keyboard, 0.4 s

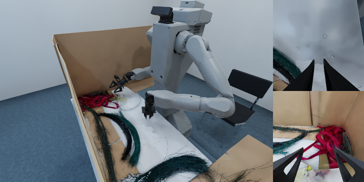R -223 688 1032, -76 37 -54, -58 0 82, 89. L 91 771 751, -1 100 2, 100 1 4, 25. Camera 821, 0 56 83, 100 0 0

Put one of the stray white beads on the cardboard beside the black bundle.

R> x1 L> d12 f2 w43
